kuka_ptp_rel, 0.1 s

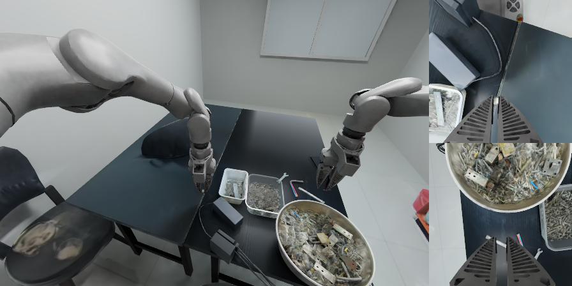R joints 45 -66 -109 -76 -18 58 63, 499 -401 137, 0 0 -100, 35 94 1, 21. L joints -55 5 145 -64 -3 -42 -37, 531 71 72, 0 0 -100, 4 100 0, 10. Base. Camera 52 23 669, 81 0 -59, 0 -100 0

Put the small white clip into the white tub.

R: GRIP(21.6)
L: PTP_REL {A1 -0.73, A2 0.24, A3 -0.05, A4 -0.51, A5 -0.33, A6 -0.19, A7 -0.30}
L: GRIP(5.4)
